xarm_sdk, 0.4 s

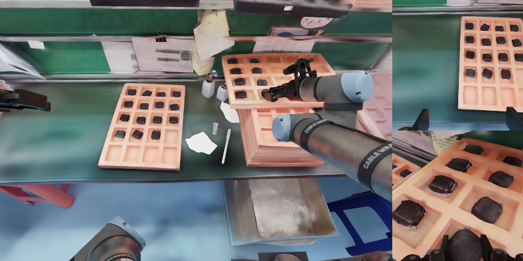R 617 -310 228, 62 37 -69, 51 -86 0, 41. L 378 371 428, 49 0 -87, 1 -100 0, 88. Camera 83 1 774, 54 -3 -84, -3 -100 2
right.set_servo_cartesian([616.9, -309.9, 227.7, -180.0, -46.4, 30.6])
right.set_gripper_position(400)
left.set_servo_cartesian([377.5, 371.5, 427.7, 179.9, -29.1, 0.4])
left.set_gripper_position(850)

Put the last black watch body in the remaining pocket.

right.set_servo_cartesian([617.0, -309.8, 220.8, -180.1, -46.1, 30.6])
right.set_gripper_position(548)
